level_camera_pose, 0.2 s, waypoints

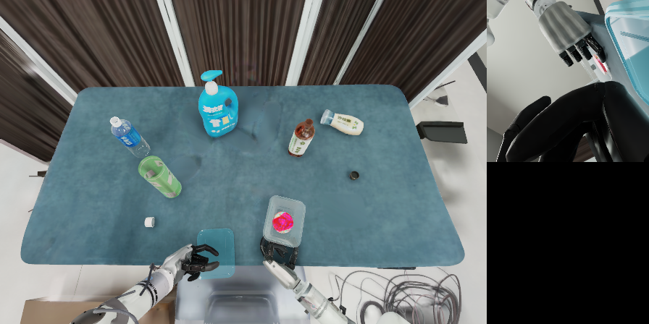R 121 752 67, 20 56 81, -98 4 21, 75, tips -35 82 134, -46 144 143, -53 91 109, -55 90 77, -78 87 74. L -74 677 5, 97 4 22, -16 83 54, 38, tips 10 94 122, 30 126 144, 25 93 80, 41 90 71, 60 84 65. Camera 766, 0 91 41, 100 0 0
R530688267520556581402504521075t500500500i500500500m500500500r500500500l500500500 L482669251597504522484583554038t500500500i500500500m500500500r500500500l500500500

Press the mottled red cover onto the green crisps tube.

R530688267520556581402504521052t500499500 L489668257599514502488569571049t500499501i500502501
